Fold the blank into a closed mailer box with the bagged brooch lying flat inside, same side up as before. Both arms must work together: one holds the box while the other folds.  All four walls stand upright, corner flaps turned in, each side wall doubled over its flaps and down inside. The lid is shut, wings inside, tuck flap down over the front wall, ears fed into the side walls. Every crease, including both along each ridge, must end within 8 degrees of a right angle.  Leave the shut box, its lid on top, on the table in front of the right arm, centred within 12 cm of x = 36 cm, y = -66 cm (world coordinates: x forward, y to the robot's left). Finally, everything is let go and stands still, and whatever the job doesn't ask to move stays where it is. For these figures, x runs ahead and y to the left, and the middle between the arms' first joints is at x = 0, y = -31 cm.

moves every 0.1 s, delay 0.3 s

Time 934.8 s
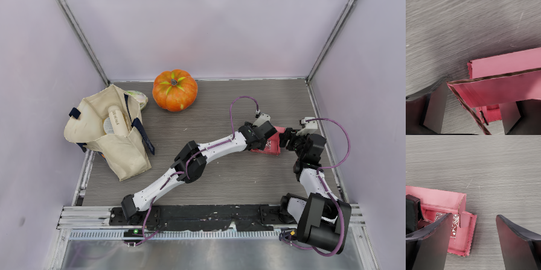C560 R593708375494534594599510502060 L559732380521575563594503465065

R502489506 L493513494496501504500
R503489507 L492513493496501505500
R503489507 L492513494496501505500
R502490506 L492513494496501505500
R501494503 L493513494496502504500
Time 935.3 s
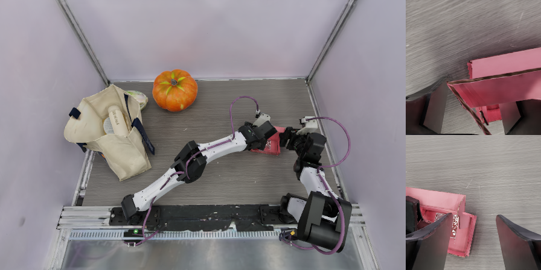C560 R593708376494534594599511503060 L559732380521575563594503465065

R500498501 L493512494496501504500
L493513494496501504500
L492513493496501505500
L493513493496501504500
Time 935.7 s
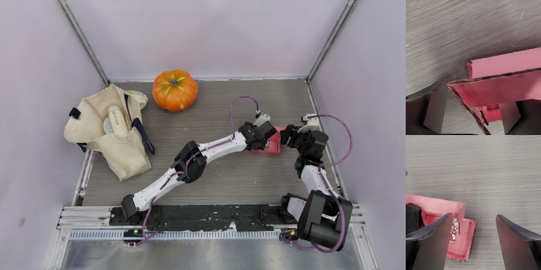C560 R594705377493533594599510504060 L559732380521575563594503465065

L493513494496501504500
L493513494496502504500
R503500499 L492513493496502505500
R505500499 L492513493496501505500
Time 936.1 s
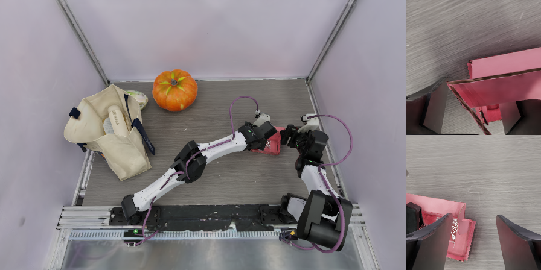C560 R594705377493533594599510504060 L559732380521575563594503465065

R505500499 L492513494496501505500
R503500500 L492513494496501505500
R501500500 L493513494496502504500
L493512494496501504500
R501500500 L493513494496502504500
L492513494496501505500
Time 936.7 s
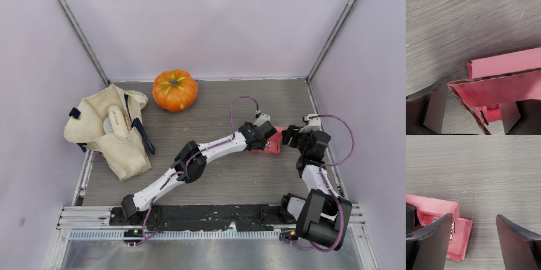C560 R595705377494533594599510503060 L559732380521575563594503465065

R501500500 L492513493496501505500
L492513494496501505500
L493513494496501504500
L493513494496501504500
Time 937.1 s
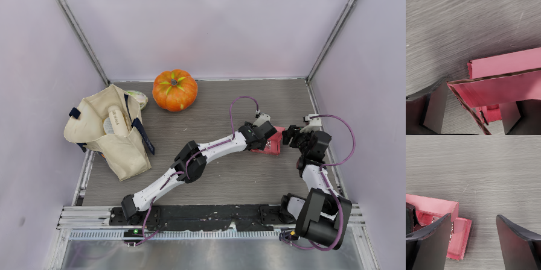C560 R596706377493533594599510503060 L559732380521575563594503465065

L493512494496502504500
L493513494496501504500
L493513493496502504500
L492513493496501505500
L492513494496501505500
L492513494496501505500
L493513494496502504500
L493512494496501504500
L493513494496501504500
R501500500 L492513493496501505500
R501500501 L493513494496501504500
R502500501 L493513493496502504500
L493513494496502504500
R501498501 L492513493496501505500
R500498501 L492513494496501505500
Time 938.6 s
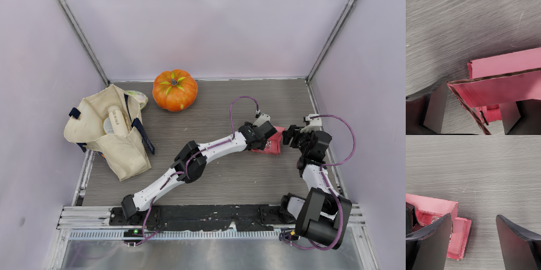C560 R596706377493533594599510504060 L559732380521575563594503465065

R500498501 L492513494496501505500
R500498501 L493513494496502504500
R500498501 L493512494496502504500
R500498501 L493513494496501504500
L492513494496501505500
L492513494496501505500
L492513494496501504500
L493513494496502504500
L493513494496502504500
L492513493496501505500
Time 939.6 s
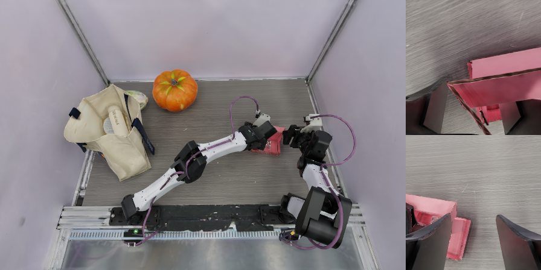C560 R596706377493533594599510504060 L559732380521575563594503465065

L492513494496501505500
R497500500 L492513494496501505500
R494500499 L493513494496502504500
R493501497 L493512494496502504500
R492501494 L493513494496501504500
R495502491 L492513494496501505500
R496506488 L492513494496501505500
R496513485497502502500 L492513494496501505500
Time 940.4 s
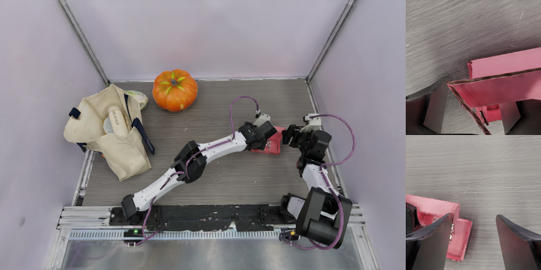C560 R595705377492532594599510505060 L559732380521575563594503465065

R496519482494502503500 L493512494496501504500
R495524480493502503500 L493513494496501504500
R496524482492502503500 L493512494496502504500
R497524485492502503500 L493513494496502504500
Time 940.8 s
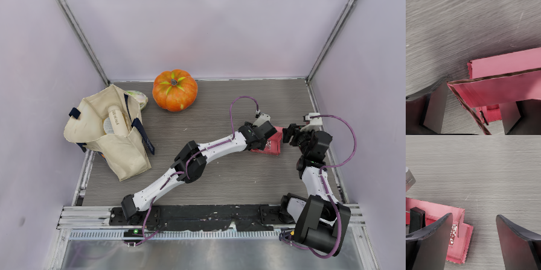C560 R595700377492526596600507506060 L559732380521575563594503465065

R498525487492502504500 L493513494496501504500
R498525488492502504500 L492513493496501505500
R498524489492502503500 L492513494496501505500
R498524489493502503500 L492513494496501505500
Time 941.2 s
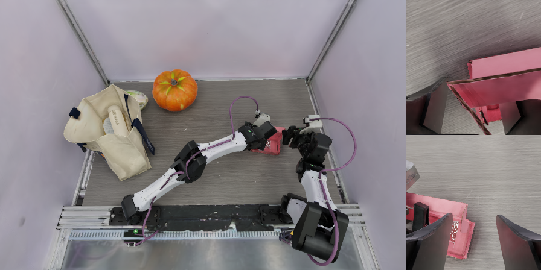C560 R594700375492526596600507506060 L559732380521575563594503465065

R499521491493502503500 L493513494496502504500
R500513494496502502500 L493512494496501504500
R501504498 L493513494496501504500
L492513493496501505500
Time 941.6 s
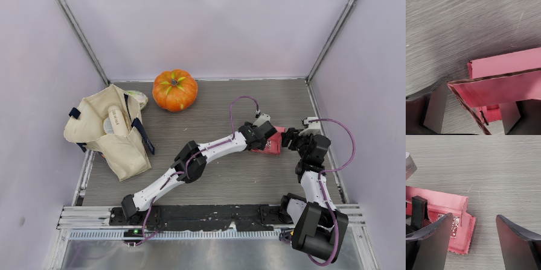C560 R593704373492530595600508505060 L559732380521575563594503465065

L493513494496501504500
L493513493496502504500
L493513494496502504500
R496509490496499500500 L492513493496501505500
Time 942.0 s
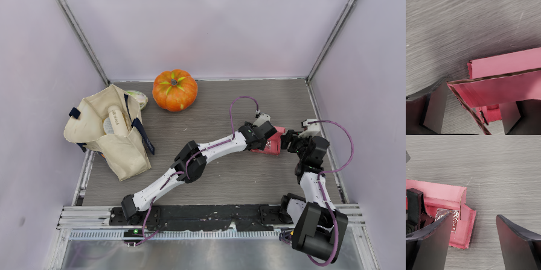C560 R593706372494533594599510503060 L559732380521575563594503465065

R493520479491499500500 L492513494496501505500
R492521479491499499500 L492513494496501505500
R492525480489499499500 L493513494496502504500
R493529482487500499500 L493512494496502504500
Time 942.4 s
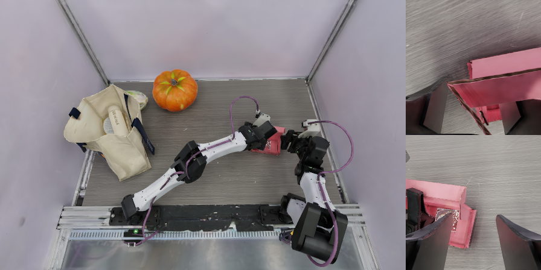C560 R593707370494534594599510503060 L559732380521575563594503465065

R492532481486500499500 L493513494496501504500
R492534480485501498500 L492513494496501505500
R492533483486500498500 L492513493496501505500
R494529487489500498500 L492513493496501505500
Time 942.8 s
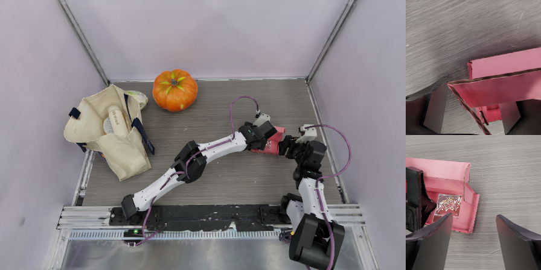C560 R591712365494541591599511502060 L559732380521575563594503465065

R496526491491500498500 L493513494496502504500
R497522493492500498500 L493512494496501504500
R497516496494499498500 L493513494496502504500
R499510500 L492513494496501505500
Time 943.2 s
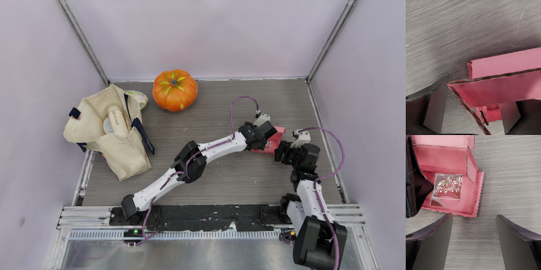C560 R588721361495551586599511500060 L559732380521575563594503465065

R500508502 L492513493496501505500
R500505503 L492513494496501505500
R500503505503499499500 L493513494496502504500
R500502507504498498500 L493512494496502504500
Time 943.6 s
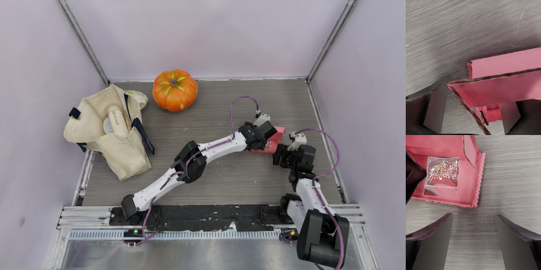C560 R588727358495559581599511499060 L559732380521575563594503465065

R500500507504498498500 L493513494496501504500
R500499508503498499500 L492513494496501505500
R500496509503498499500 L492513494496501505500
R500496509503498499500 L492513494496501505500
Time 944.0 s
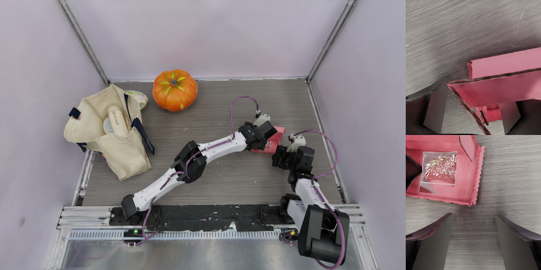C560 R588730358495559581599510498060 L559732380521575563594503465065

R500494510504498498500 L493512494496502504500
R500493510504498498500 L493512494496502504500
R500493509504498498500 L493513494496501504500
R500493508504498498500 L492513494496501505500
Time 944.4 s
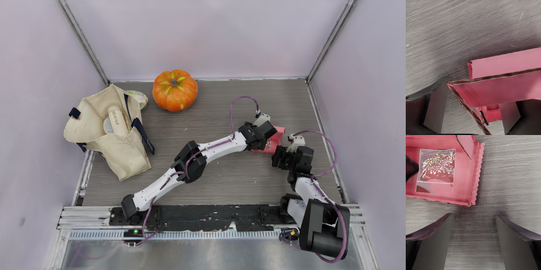C560 R588731358495560580599511498060 L559732380521575563594503465065

R499493507503498499500 L492513494496501505500
R499494507503498499500 L492513494496501504500
R499495506502498499500 L493512494496502504500
R499495505 L493513494496502504500
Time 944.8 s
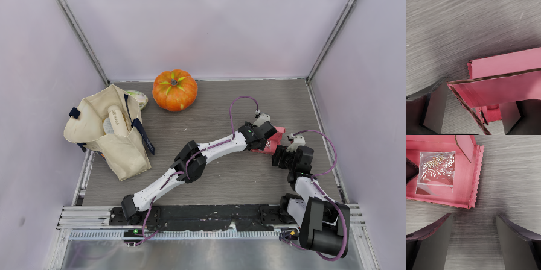C560 R588731359495559581599511498060 L559732380521575563594503465065

R500495504 L492513493496501505500
R500494504 L492513494496501505500
R500495504 L492513494496501505500
R500495504 L493513494496501504500
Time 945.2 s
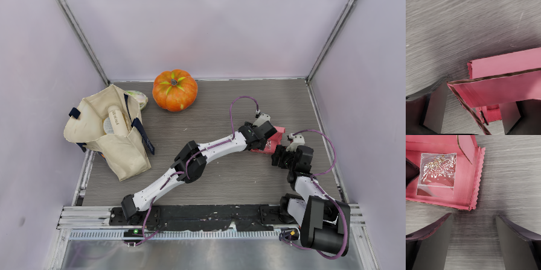C560 R588731359495559581599510499060 L559732380521575563594503465065

R500496503 L493512494496502504500
R500497501 L493512494496502504500
R499499500 L493513494496501504500
L492513494496501505500
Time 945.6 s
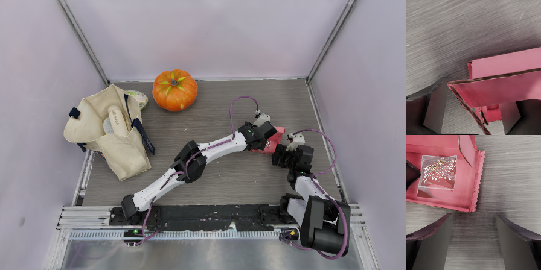C560 R588730360495558582600509500060 L559732380521575563594503465065

L492513494496501505500
L492513494496501505500
L493512494496502504500
R500502500 L493512494496502504500
R500504500 L493513494496501504500
R500504501 L492513494496501505500
R500504502 L492513494496501505500
R501502503 L493513494496501505500
R501500503 L493512494496502504500
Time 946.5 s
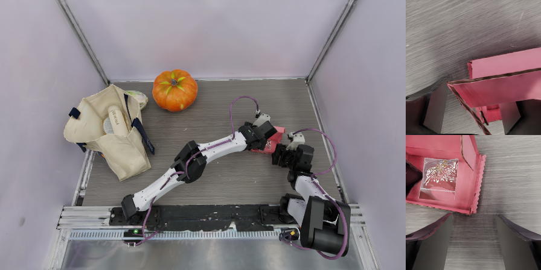C560 R588730361494557582600510500060 L559732380521575563594503465065

R501499504 L493512494496502504500
R501499504 L493513494496501504500
R501500504 L492513493496501505500
R500500503 L492513494496501505500
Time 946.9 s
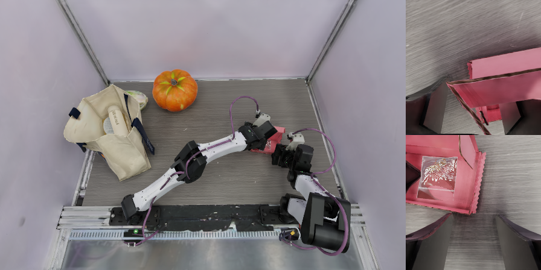C560 R588731361494558581600510500060 L559732380521575563594503465065

R500500503 L492513494496501504500
R500499503 L493513494496501504500
R500500502 L493513494496502504500
R500500502 L492513493496502505500
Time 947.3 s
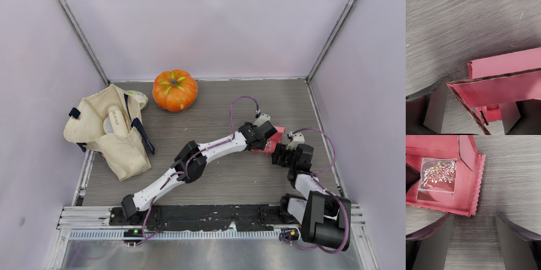C560 R588731361494558581600510500060 L559732380521575563594503465065

L492513493496501505500
L492513494496501505500
L492513493496501505500
L493513494496502504500
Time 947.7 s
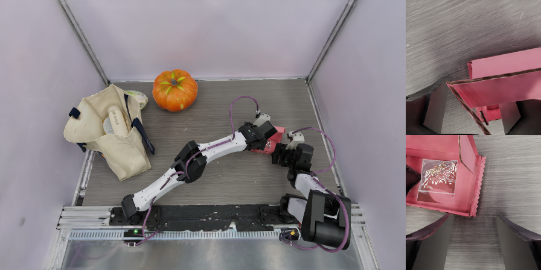C560 R588730362494558581600510501060 L559732380521575563594503465065

L493513494496502504500
L493513494496502504500
L492513494496501505500
L492513494496501505500
R501500500 L492513494496501505500
R501500501 L493513494496501504500
L493512494496502504500
L493512494496502504500
L493513493496501504500
R501499500 L492513494496501505500
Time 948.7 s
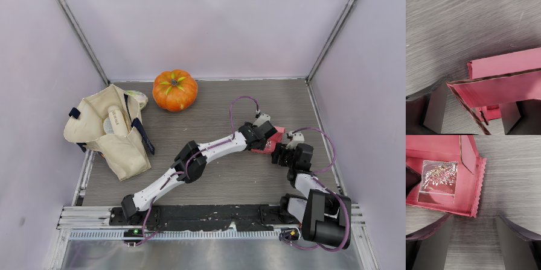C560 R588730362494558582600510501060 L559732380521575563594503465065

R501499498 L492513494496501505500
R500499497 L492513494496501505500
R500499495 L493513494496502504500
R500500493 L493513494496502504500
R499502491 L493513494496502504500
R499506489 L492513494496501505500
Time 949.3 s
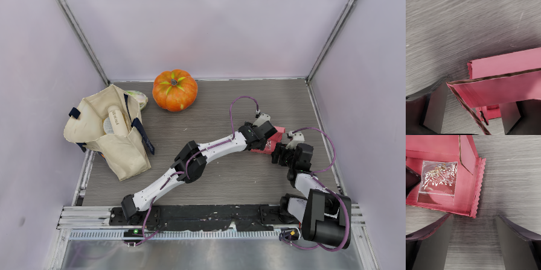C560 R588730362494557582600509500060 L559732380521575563594503465065

R499510489496501501500 L492513494496501505500
R499512489495501501500 L492513494496501505500
R499513489495501501500 L493512494496501504500
R498513489495500501500 L493513494496502504500
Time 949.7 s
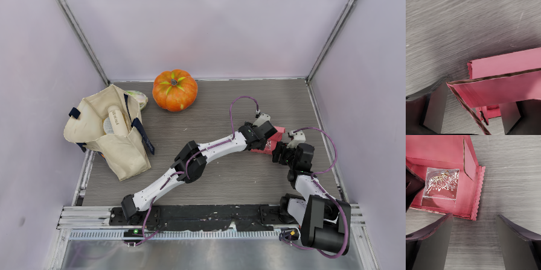C560 R588727363495554584600509501060 L559732380521575563594503465065

R498512489495500501500 L493512494496502504500
R498511490496500501500 L493513494496501504500
R499508492497500501500 L492513494496501505500
R499504496 L492513494496501505500
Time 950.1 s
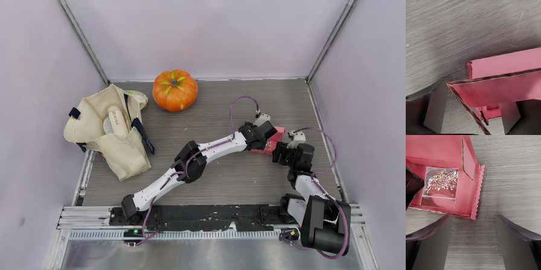C560 R588728362495555583600509500060 L559732380521575563594503465065

L492513494496501505500
L493512494496501504500
L493513494496502504500
L493513494496502504500
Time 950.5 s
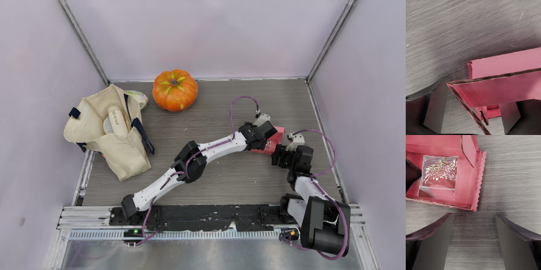C560 R588730360495558582600510500060 L559732380521575563594503465065

L493513494496501504500
L492513494496501505500
R501497499501500500460 L493510495496501505500
R502495497501500500460 L494506495496501504500
R502493495500500500460 L496502496496502504500
R501494493499499500478 L496498496496502504500
R497492491500499499482 L497493495497501503500
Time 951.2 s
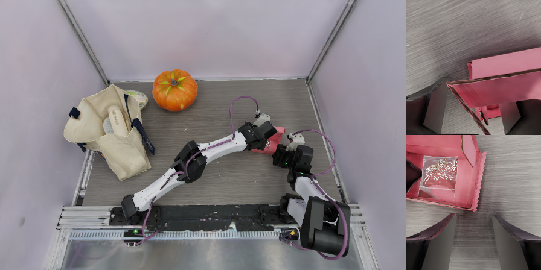C560 R588730360495557582600509500036 L559732380521575563594503465065

R494488491503498497494 L496489495497501503500
R493484491505498496500 L496488494498501502500
R493488491504499495500 L499487496
R495496489501500496500 L501486497
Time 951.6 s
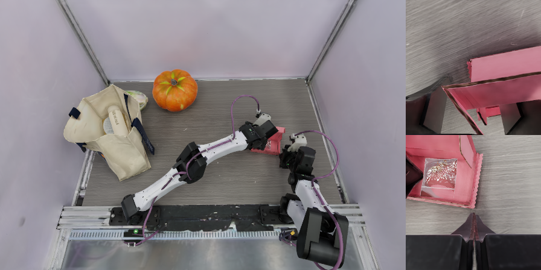C560 R588726359496555584600509499000 L558732380519577561593505465065

R497504490498501497500 L501486497
R499506491497502498500 L502485498
R499503492498502498500 L503484499
R498499493499502497500 L503483498
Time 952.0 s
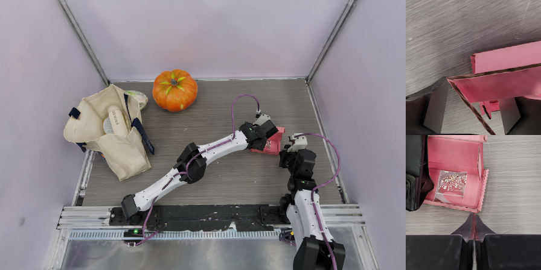C560 R586719358496545589600504502000 L557732379517579559593506464065

R498497494500502497500 L503483498
R499498494500502498500 L503482498
R501501495 L503482499
R503502497 L502482499
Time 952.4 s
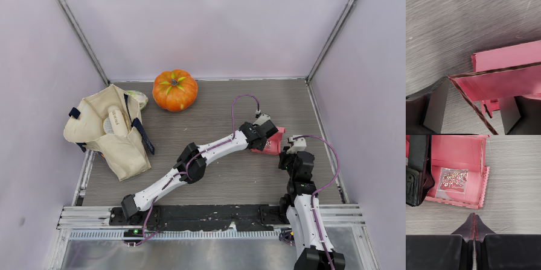C560 R585718356497544590600502502000 L557732379517579559593507464065

R502504498 L503482499
R501504498 L504482500502501497500
R501504499 L504483500502500497500
R501504499 L504483501502500497500
